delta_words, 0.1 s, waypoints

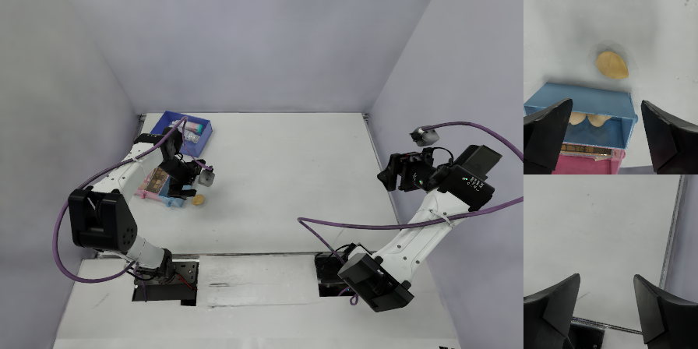R 383 556 346, -18 57 80, 97 -1 22, 61. L -248 736 389, 36 93 -3, -14 2 -99, 77. Camera 855, 1 86 52, 100 -2 0

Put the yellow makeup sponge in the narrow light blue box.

R right 0 tipaway 0 open 1 L right 7 down 25 near 6 tipnear 1 ccw 1 tipright 2 open 1
